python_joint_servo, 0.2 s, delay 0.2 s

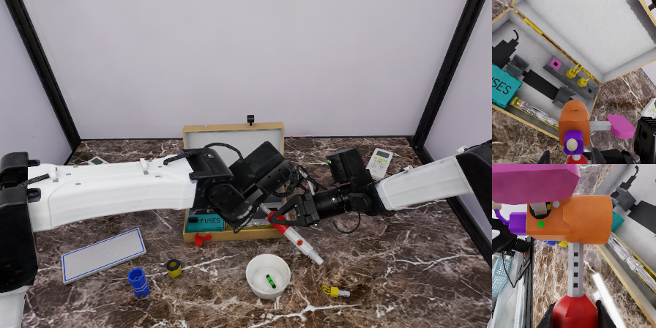R joints 32 110 58 10 -57 17, 311 -65 97, -5 93 -36, 59 -26 -76, 30. L joints -64 117 101 -45 -38 -97, 315 4 167, 72 -8 -69, 46 -68 56, 34. Camera -169 -1 663, 76 0 -65, 0 -100 -1
right.servo_j([0.561, 1.929, 1.019, 0.175, -0.999, 0.300])
right.gripper.move(0.030)
left.servo_j([-1.111, 2.034, 1.770, -0.781, -0.670, -1.700])
left.gripper.move(0.034)

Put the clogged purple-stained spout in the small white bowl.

right.servo_j([0.561, 1.929, 1.019, 0.173, -0.999, 0.297])
right.gripper.move(0.017)
left.servo_j([-1.089, 2.060, 1.762, -0.717, -0.649, -1.669])
